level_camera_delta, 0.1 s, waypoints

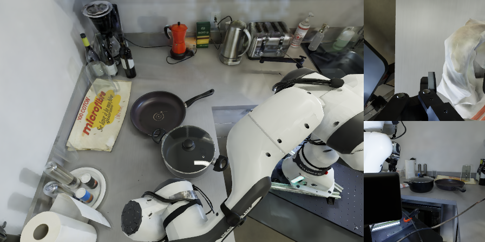R 34 780 84, 43 90 2, -89 43 -11, 53. Camera 921, 0 82 58, 100 0 0

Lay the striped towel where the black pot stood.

R480451500500501501503
